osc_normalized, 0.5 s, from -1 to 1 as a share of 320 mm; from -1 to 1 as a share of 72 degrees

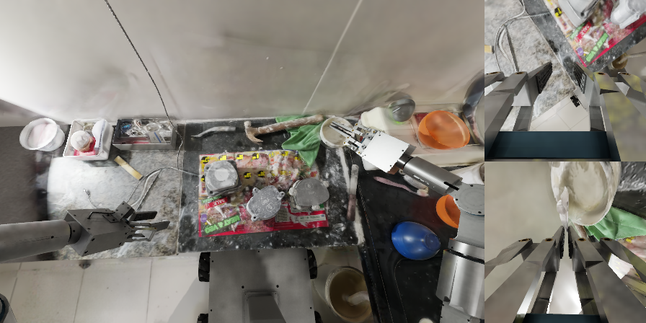R 709 -220 117, 76 37 -54, -65 39 -65, 6. L 425 321 122, 14 -28 -95, -54 -82 16, 41. Camera 390 92 683, 34 -1 -94, -2 -100 0

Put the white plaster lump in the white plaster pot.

[-0.005, -0.030, -0.033, 0.025, 0.012, -0.018, 1.00, 0.000, 0.000, 0.000, 0.000, 0.000, 0.000, 0.11]
